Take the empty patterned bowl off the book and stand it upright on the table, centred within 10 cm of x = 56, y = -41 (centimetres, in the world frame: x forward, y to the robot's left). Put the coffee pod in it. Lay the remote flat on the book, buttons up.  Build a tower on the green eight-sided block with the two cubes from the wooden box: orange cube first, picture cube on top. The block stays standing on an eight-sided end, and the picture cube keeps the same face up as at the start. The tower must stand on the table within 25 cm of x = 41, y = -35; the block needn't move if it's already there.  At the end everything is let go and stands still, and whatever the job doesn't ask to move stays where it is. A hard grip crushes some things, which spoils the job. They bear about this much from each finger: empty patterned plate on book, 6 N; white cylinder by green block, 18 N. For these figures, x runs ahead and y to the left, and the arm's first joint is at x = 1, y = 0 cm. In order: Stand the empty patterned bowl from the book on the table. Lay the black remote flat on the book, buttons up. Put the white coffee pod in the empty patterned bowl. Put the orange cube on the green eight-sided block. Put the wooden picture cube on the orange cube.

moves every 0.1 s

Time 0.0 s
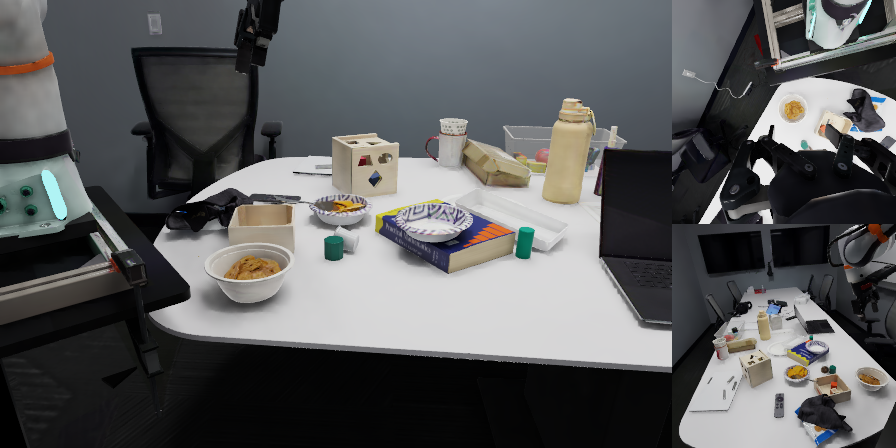C522 R463521456483594471458519589087e370412443

R511507500504502500460
R522514500507503500460
R533521500511505500460
R541525499513505501460
R546526499514506501465
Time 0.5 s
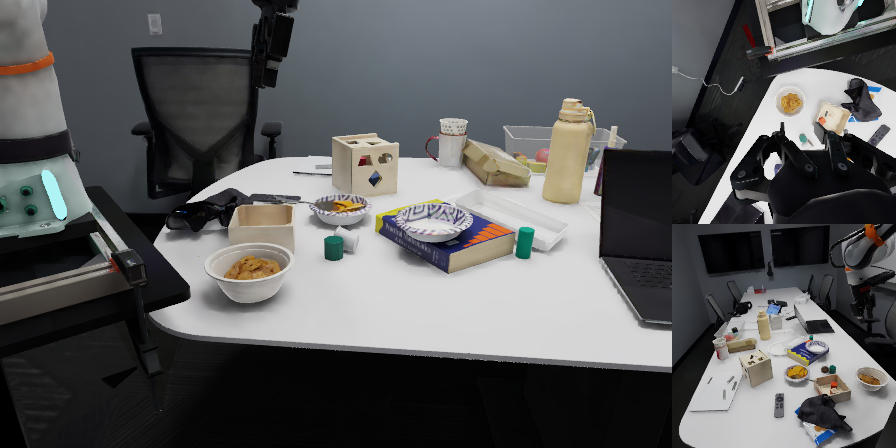C522 R470527456483597481462511592050e376411444

R548526499514506501474
R549526499514505501484
R549525499514505501494
R550525499514505501500
R550526499514505501500
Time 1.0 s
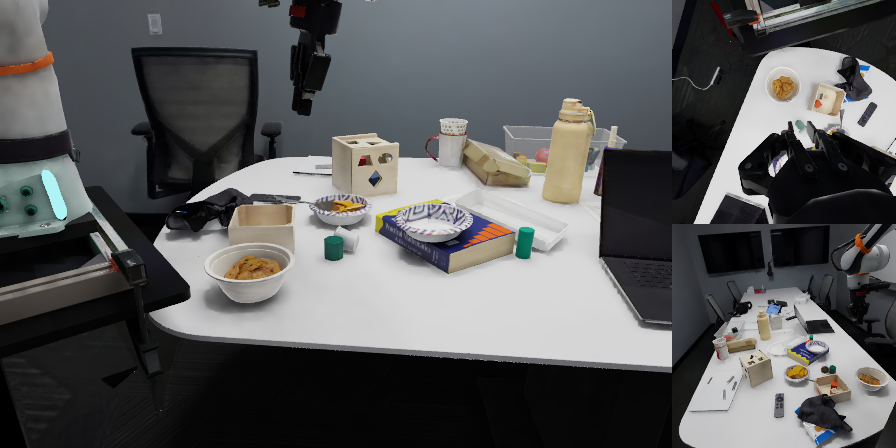C522 R485536456482598501469494595030e393413448

R551526498514505500500
R551527498514505500500
R551527498514505500500
R552527498514505500500
R552527497513505500500
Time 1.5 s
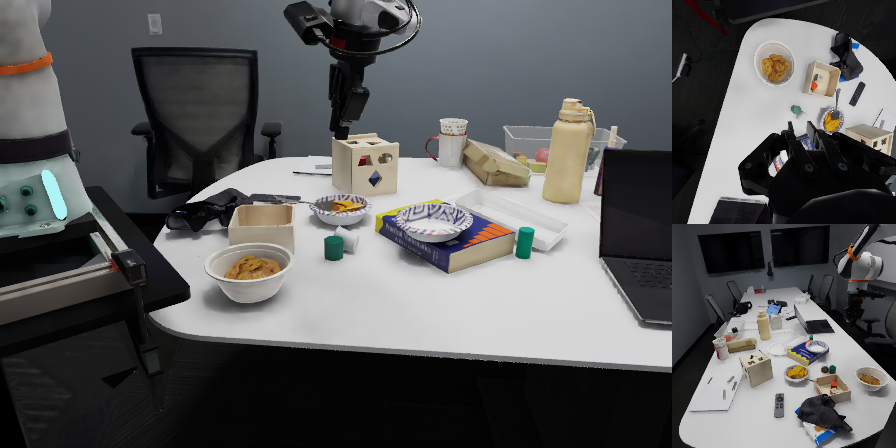C522 R501546456483597520477477594030e410418451

R552527497513505499500
R551527498514505500500
R550527500515504500500
R549526501515504501500
R549526502516504501500
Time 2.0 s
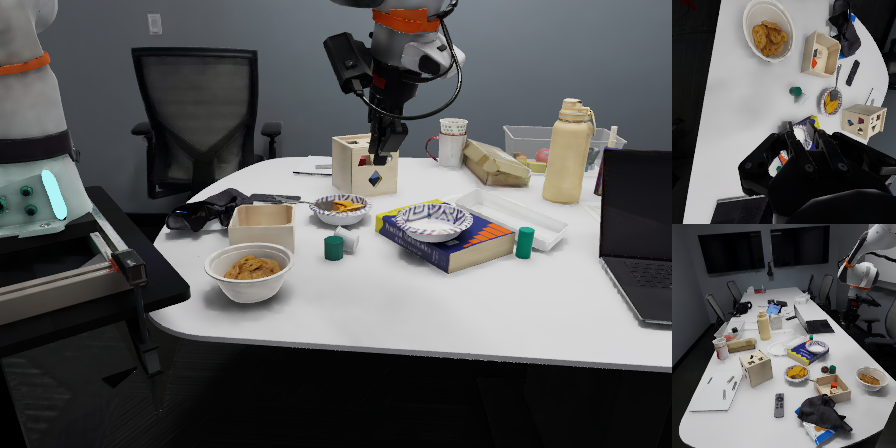C522 R516555455487592536484462591030e427428451

R550526502516504501500
R550526502516504500500
R550526502516504500500
R550525502516504500500
R548524502516504500500
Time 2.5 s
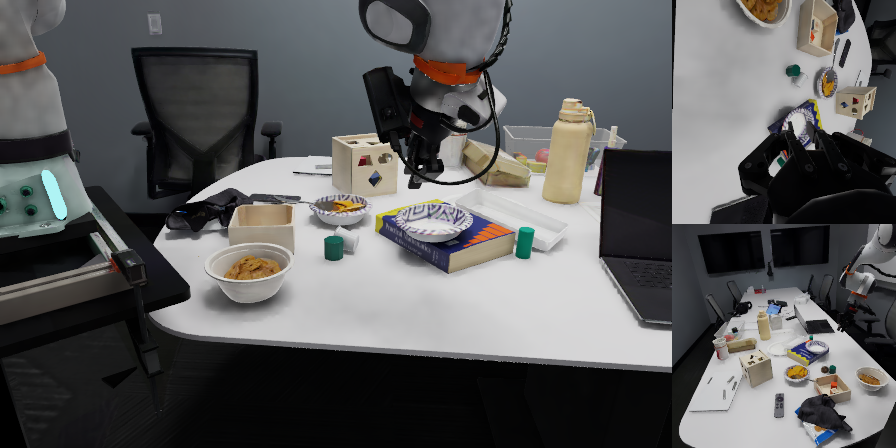C522 R532565455490585552490448585030e441442446

R544521502515503500500
R538518502513503500500
R528511502510501499500
R524508502508501499500
R521505503508501499500
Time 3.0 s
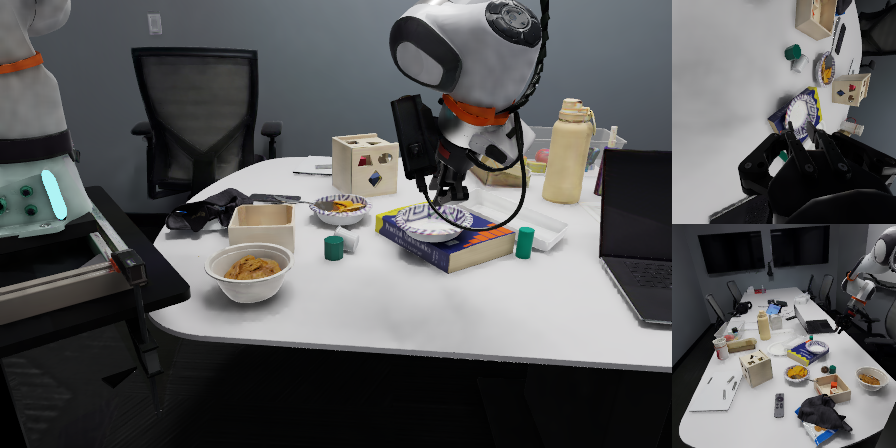C522 R542571454493579561493439579030e449454441

R519503503507501499500
R517503502507501500500
R515504502507501500500
R515504502507501500500
R514504502506501500500
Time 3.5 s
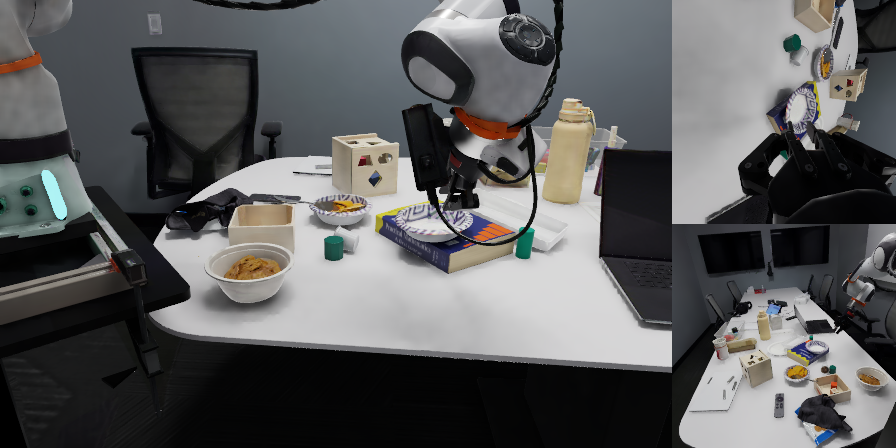C522 R546573454494576564494435576030e452459439

R514503502506501500500
R511501502505501500500
R508500502505501500500
R506498502504501501500
R504497502504501501500
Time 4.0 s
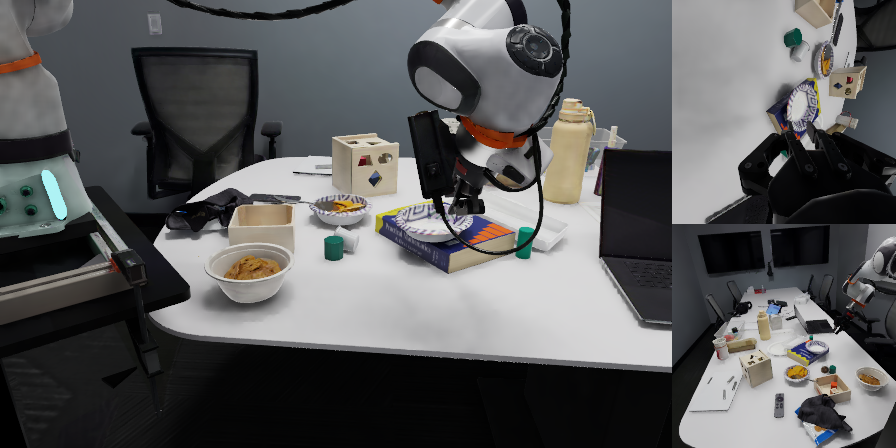C522 R548575454494575566494434575030e453463438

R504497502503501501500
R503497502503501501500
R503498501
R502499501
hold
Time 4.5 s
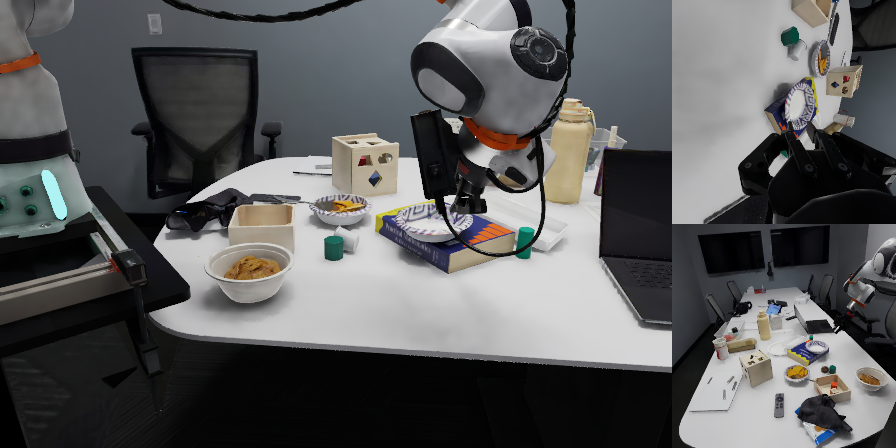C522 R549574455494573568494432573030e453464437

hold
hold
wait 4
R502511506501500500500
R504522512
R506534518502500500500
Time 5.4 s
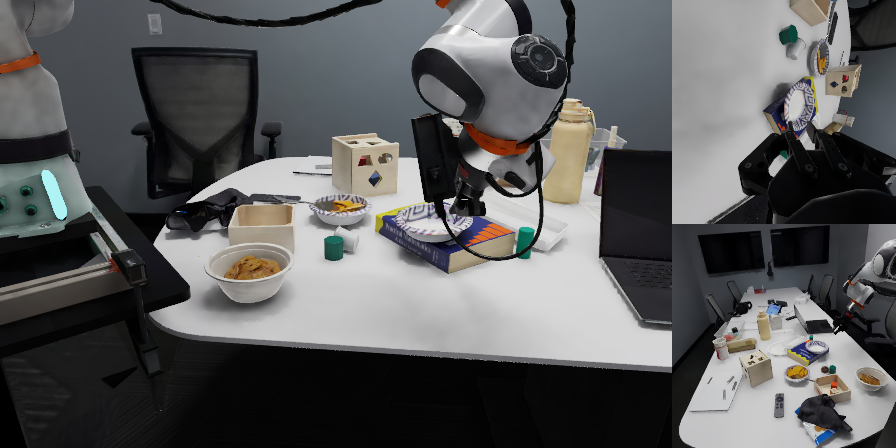C522 R549576457494572569495431572030e454466437

R508542521503500500500
R509546523
R510547524
R509544526
R507540529
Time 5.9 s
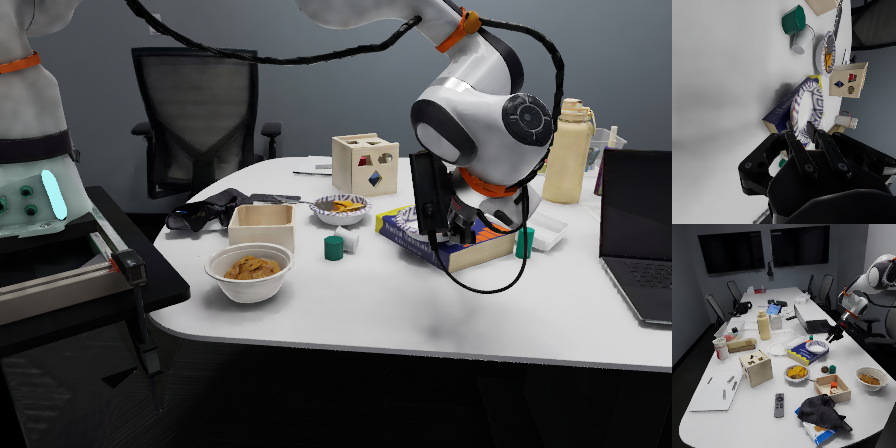C522 R549591466492569572497428569030e457477438

R505532525499500497500
R502525520499500497500
R501517511498500497500
R501511505498500497500
R502507501498500497500
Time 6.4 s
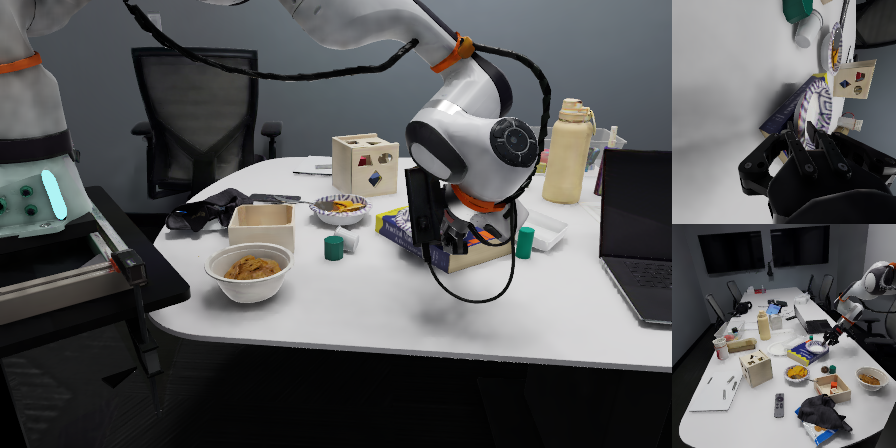C522 R549598473492569572497427569030e458482440

R501506501498500497500
R501507501498499497500
R501506500498499497500
R501507500498499497485
R500507501498499497485
R501507501498499497488
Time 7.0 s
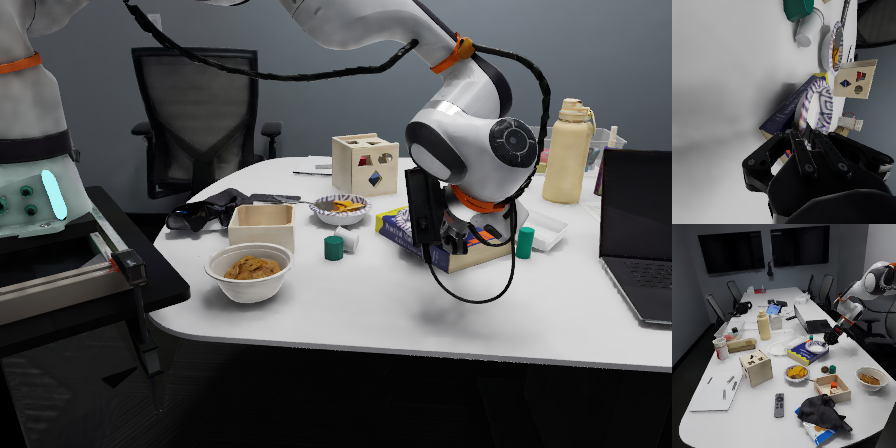C522 R549598473493569572497428569016e458482440

R500506501498499497500
R500505500
R500504500
R500503500503500498500
R499502500507500499500
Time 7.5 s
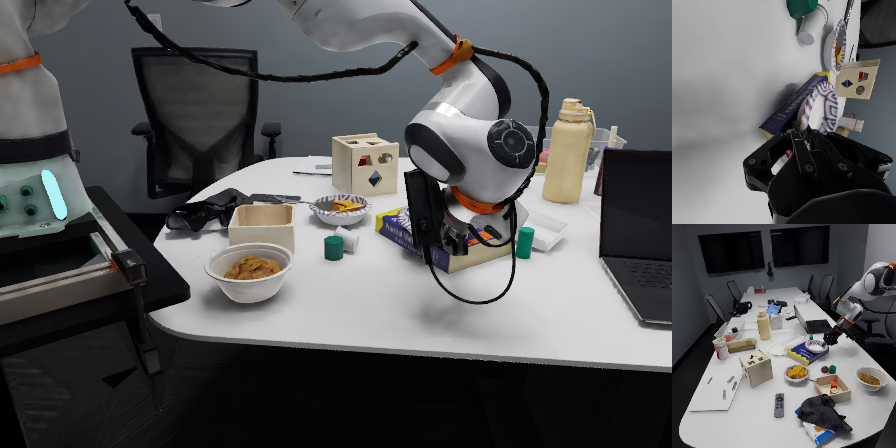C522 R550599474494569572495428569015e458483440

R498502500511500500500
R498501499513500501500
R498501499515499501500
R499501499515499501500
R500501499515499501500
